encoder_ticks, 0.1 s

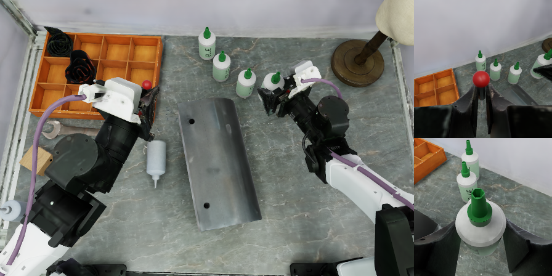R joints 11 98 46 44 -19 -4, 467 -159 163, 85 51 -14, 51 -86 0, 50. L joints -34 68 58 7 -12 2, 362 104 355, 92 -39 -3, -39 -92 -3, 9. Camera 116 2 866, 29 0 -96, -1 -100 0
2171,3168,2569,2551,1829,2005,50,1656,2817,2713,2133,1914,2072,9

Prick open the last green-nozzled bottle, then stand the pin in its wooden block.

2163,3229,2559,2611,1891,2014,8,1673,2773,2626,2196,1836,2068,0
